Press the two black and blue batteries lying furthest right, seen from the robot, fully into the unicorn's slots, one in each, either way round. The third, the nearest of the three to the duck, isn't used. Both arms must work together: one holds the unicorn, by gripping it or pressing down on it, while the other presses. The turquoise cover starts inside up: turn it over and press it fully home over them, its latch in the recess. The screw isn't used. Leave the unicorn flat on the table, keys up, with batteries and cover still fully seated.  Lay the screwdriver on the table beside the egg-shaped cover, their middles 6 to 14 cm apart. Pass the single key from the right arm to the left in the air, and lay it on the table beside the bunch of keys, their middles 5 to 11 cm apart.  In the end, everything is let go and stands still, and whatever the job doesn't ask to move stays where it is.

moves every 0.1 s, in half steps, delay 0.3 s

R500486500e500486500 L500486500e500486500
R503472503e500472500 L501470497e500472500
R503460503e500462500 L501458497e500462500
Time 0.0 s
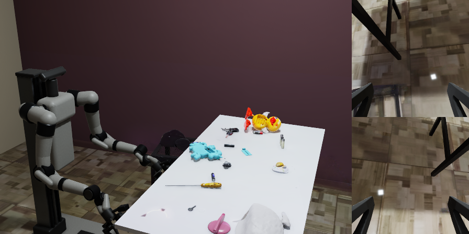C520 R440788640564566461465480408089e336733693 L495786766572567482459520411089e383732803

R501456502e500458500 L502454499e500458500
R501454502e501456502 L502456499e500456500
R503454501e501456502 L502454499e500456500
R503456503e501456502 L500456500e500456500
R503456503e500456500 L500456500e500458500
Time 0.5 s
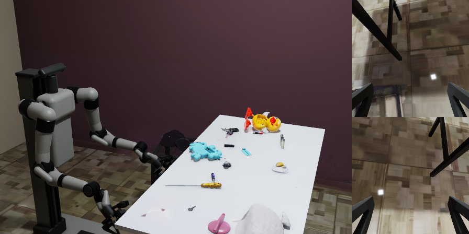C520 R440783639564567461465480408089e336728693 L495781766572567482459520411089e383727803

R503454501e500456500 L502454499e500456500
R501456502e501458502 L502454499e502456499
R501456502e501458502 L502454499e500456500
R503454503e501458502 L502454499e500456500
R503456503e500458500 L502454499e500456500
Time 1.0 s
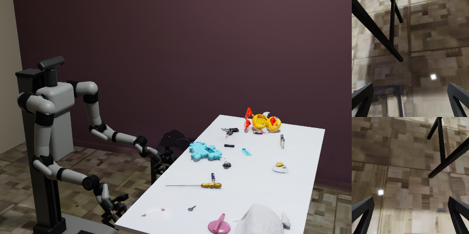C520 R440774639564567461465480408089e336719693 L495772766572567482459520411089e383718803

R503456503e500456500 L502454499e500456500
R503454503e500456500 L502454499e500456500
R502456504e501458502 L502454499e500456500
R501456502e501458502 L502454499e500456500
R503454501e501456502 L502454499e500456500
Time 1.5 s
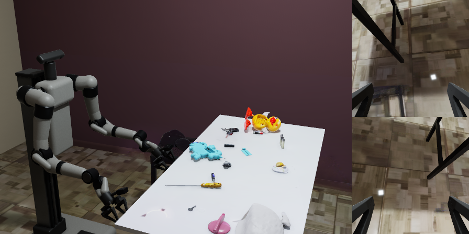C520 R440765639564567461465480408089e336710693 L495763766572567482459520411089e383709803

R503456503e501456502 L500456500e500458500
R503454503e500458500 L500456500e500458500
R503454503e500458500 L502456499e500458500
R503456503e501456502 L502456499e500456500
R503456501e501456502 L500454500e500456500
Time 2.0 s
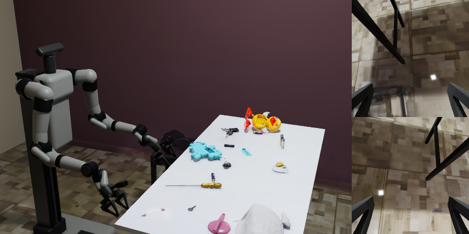C520 R440757639564567461465480408089e336701693 L495754766572567482459520411089e383701803

R503454501e500456500 L500456500e500456500
R503454503e500456500 L500456500e500458500
R503454503e501458502 L502456499e500458500
R503454501e501458502 L502456499e500456500
R503456503e501456502 L499454498e500456500
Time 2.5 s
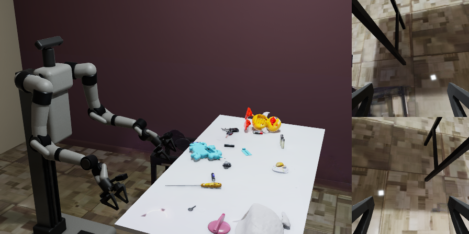C520 R440748639564567461465480408089e336692693 L495746766572567482459520411089e383692803

R502456504e500456500 L500456500e500456500
R501454502e500456500 L500456500e500456500
R503454501e501458502 L502454499e500458500
R503458503e501460502 L500458500e500460500
R503472503e501474502 L500472500e500474500
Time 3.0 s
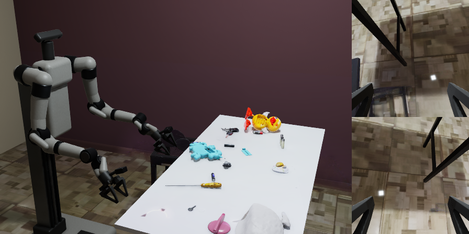C520 R440739639564567461465480408089e336684693 L495737766572567482459520411089e383683803

R503484503e500486500 L502484499e500486500
R503492503e500494500 L502494499e500494500
R503494501e501498502 Le500498500
R503496501e501498502 Le500498500
R503496503
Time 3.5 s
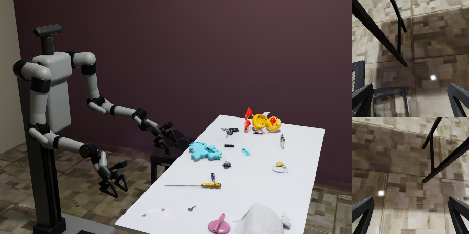C520 R440733639564567461465480408089e335678693 L495731766572567482459520411089e383678803

R501496502
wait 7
R496482517496486495460 L493490499503508497460
R495464535491472489460 L487482495506518493460
R488462540488464488460 L482478494507522491460
R484468539489464489475 L478488500508522492464
R486464540489464489490 L478490500508522492480
R489460541488464488500 L480486498508522492494
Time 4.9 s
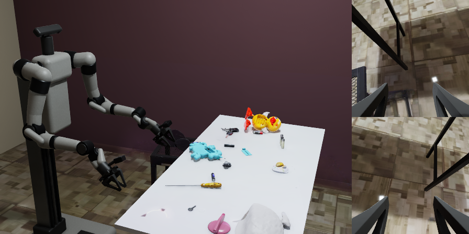C520 R441727644572561467476478405046e329678691 L494728765573565478454523415046e383677806

R490460543488464488500 L479484496508524492500
R489462541488464488500 L479484496508524492500
R489460541488464488500 L478486498508522492500
R488460540486466488500 L477486497508522492500
R488458540486466488500 L476486495508524492500
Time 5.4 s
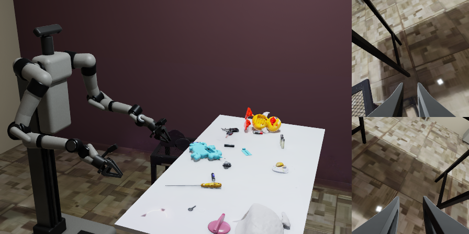C520 R438717655586549487503470405028e315675685 L490723764572561467440532426017e381675816

R489460541488464488500 L479486496508524492500
R490458539488464488500 L479486496508522492500
R488458540488464488500 L476486495508522492500
R489460541486464488500 L475486493508524492500
R488466540485466491500 L476486495508524492500
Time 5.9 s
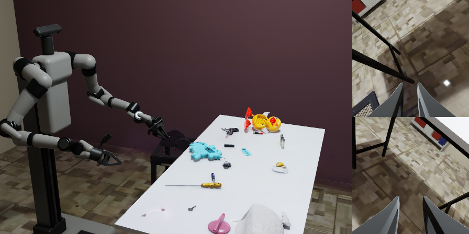C520 R436706666592539511528459413028e307670680 L486718763570558457430541441017e379672826

R489470541482466494500 L476486495508522492500
R490472539481466495500 L476484495508522492500
R492474538480466498500 L476484495508524492500
R492476538478466498500 L479484496508524492500
R494478542478466498500 L482484499508522492500
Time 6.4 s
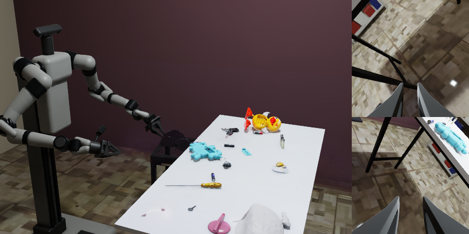C520 R433698677587534536550445433028e305664674 L481714761564555447423550460017e379666834

R492480542478466498500 L481482497508522492500
R491478541478466498500 L479482496508522492500
R491476541478466498500 L480482498508522492500
R491476541478466498500 L480484498508522492500
R490478539477464497500 L480484498510522492500
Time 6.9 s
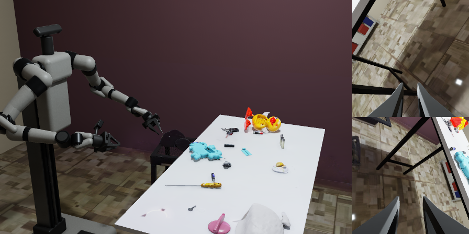C520 R431694686576541551564435459028e307659668 L478710760557555439421556476017e380661839

R492478538477464497500 L479484496507522491500
R493478535478466498500 L479482496507524491500
R492480534478468498500 L477484497508522492500
R491480536478468498500 L480484498508522492500
R492482538476468499500 L479484496508524492500
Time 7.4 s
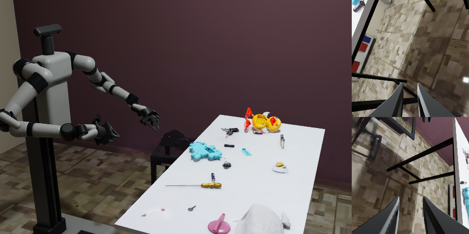C520 R428689697559551563570429493028e312654664 L474705759549554432423563495017e382656844

R494482537476468499500 L480484498510522492500
R494486537474470500500 L481480497510522492500
R494492537472472501500 L481478495508524492500
R492496538471474503500 L482478494507524491500
R492498538471474503500 L486478497509522490500
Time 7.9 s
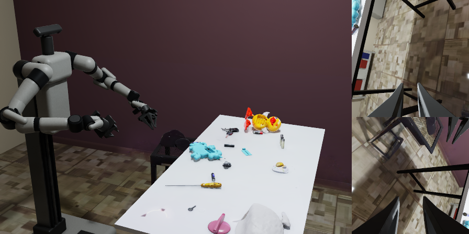C520 R426687706540566564568432527028e319651661 L469701758539556427428568513017e383650847

R494498537469476504500 L484480498509522490500
R495500535469476504500 L484478498507522491500
R496498536471476503500 L483478496507522491500
R497498534469476504500 L485480500509522490500
R496500536469476504500 L485480500510522492500
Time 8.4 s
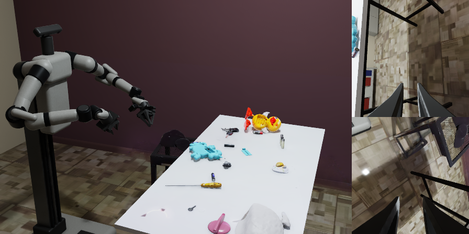C520 R422689717521584550561449561028e329649662 L464696756527557422438572531017e386644849

R498498536469476504500 L487480499510522492500
R499500533469476504500e558464504 L487480499509522490500
R498500531469476504500e562452502 L484482498507522491500
R506492510480488500500 L491490499505512496500
R508492510484490498500 L494490500505510496500
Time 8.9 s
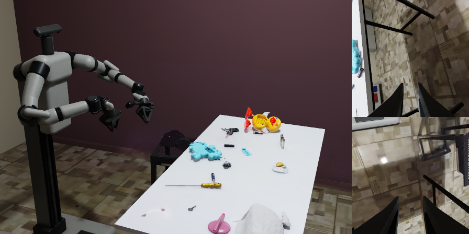C520 R420691726508595531548469582028e339648664 L460691755518560422450574545017e388640849

R499504513479488502500e539460505 L487492501507514495500
R496502526482484503500e548450506 L487490501507514495500
R510490509488492498500 L494496500505508496500
R514490503490496498500 L494498500504508498500
R501500508490494502500e528462506 L489498500504508498500
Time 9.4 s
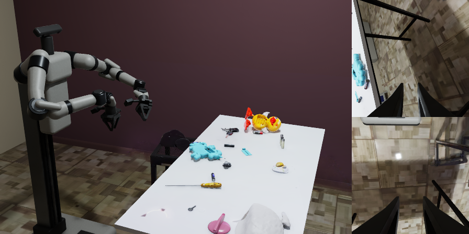C520 R417693733501599513534488593028e350640665 L458687754511562422461575554017e390638849

R495502513488490503500e533450506 L493492499503508497500
R506492508489490500500 L490492498503510497500
R509492511489492500500 L492490497503510497500
R501498508490494502500e526462511 L493496499503506497500
R498500505e517462504 L496500500
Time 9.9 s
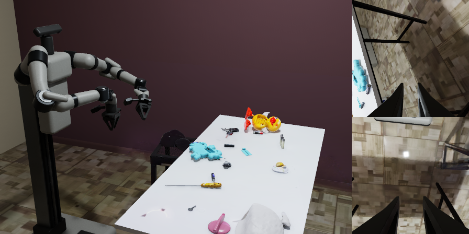C520 R418693735500600505529496596028e357632667 L457686755508564423466574558017e391637849

R508490499 L496500500
R507494497 L496500500
L496500500
L496500500
L496500500
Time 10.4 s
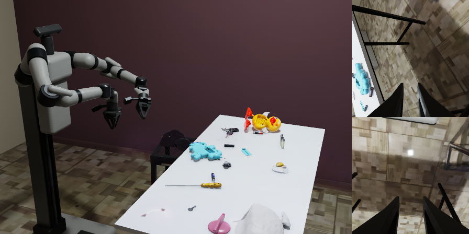C520 R418692736499600499526501597028e361627668 L456685754507564424469574560017e391636849

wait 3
B505499501
B509498503
B514497504
B518496504
B519495505
